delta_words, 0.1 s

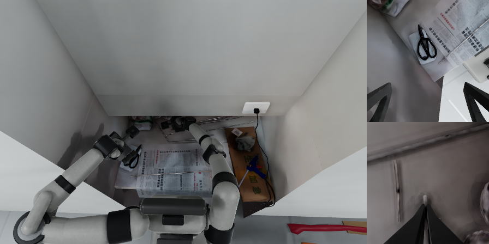R -83 1227 657, -35 93 12, -25 -22 94, 3. L -283 896 377, 1 95 31, 73 21 -66, 89. Camera 1241, -2 87 50, 100 2 0

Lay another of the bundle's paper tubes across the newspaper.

R right 0 tipaway 0 close 3
